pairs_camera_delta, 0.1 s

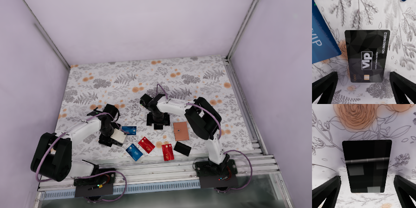R 14 116 968, 2 51 86, 100 0 -3, 80. L -237 184 929, 3 49 87, -31 83 -46, 80. Camera 912, -2 -49 -87

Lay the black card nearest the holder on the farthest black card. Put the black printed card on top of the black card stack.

R: position x=+1 y=+2 z=+1 rotation rx=-0.2 ry=+0.1 rz=-0.3 grip=+1 | L: position x=-2 y=+9 z=+5 rotation rx=-0.8 ry=-0.4 rz=+0.1 grip=-1
